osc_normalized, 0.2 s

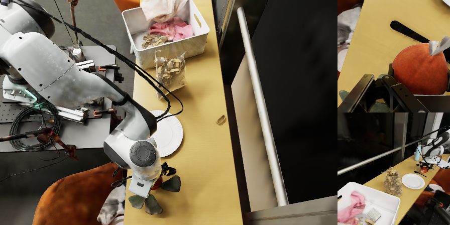R 549 -420 44, 0 0 -100, 90 44 0, 64. Camera 618 -590 956, 0 46 -89, 100 0 0

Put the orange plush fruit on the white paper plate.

[-0.003, 0.005, 0.015, -0.003, -0.003, -0.003, 0.46]
